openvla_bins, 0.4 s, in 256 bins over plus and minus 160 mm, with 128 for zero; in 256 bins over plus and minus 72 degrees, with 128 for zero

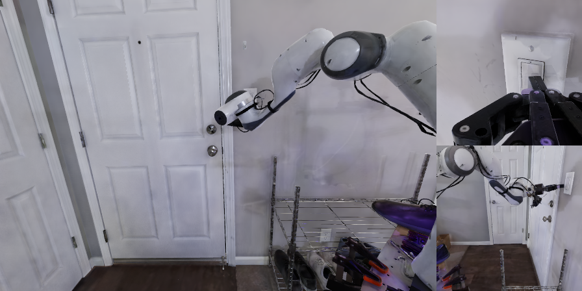R 176 -257 1023, 50 -41 76, -87 -18 47, 0. Camera 499, -4 -97 -26

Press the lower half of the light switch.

98 151 85 128 128 128 151
